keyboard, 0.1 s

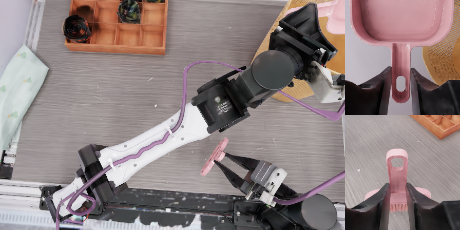R 117 538 -7, -80 15 58, 58 -4 81, 22. L 254 367 251, 77 -10 63, 30 93 -21, 25. Camera 751, 0 98 18, 100 0 0

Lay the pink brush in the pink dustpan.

R> x22 L> a7 r3 s7 k3 l1 x25
